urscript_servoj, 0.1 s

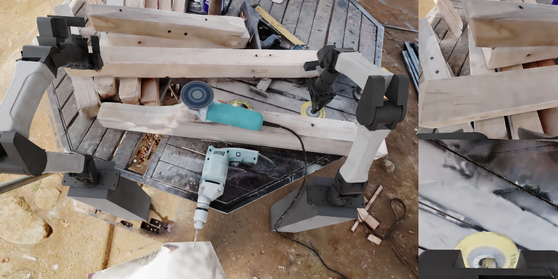R joints 8 120 91 -61 0 -6, 346 -396 23, -1 0 -100, 23 -97 0, 20. L joints 0 73 71 -41 -1 0, 339 442 214, 74 2 -67, 1 -100 -1, 74. Camera -214 6 901, 41 2 -91, 7 -100 1
servoj([0.1389, 2.0900, 1.5832, -1.0717, -0.0011, -0.0978]) # right
rq_move(187) # right
servoj([-0.0060, 1.2679, 1.2458, -0.7099, -0.0190, -0.0006]) # left
rq_move(0) # left

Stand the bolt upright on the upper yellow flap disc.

servoj([0.1497, 2.0984, 1.5793, -1.0596, 0.0002, -0.0890]) # right
rq_move(207) # right
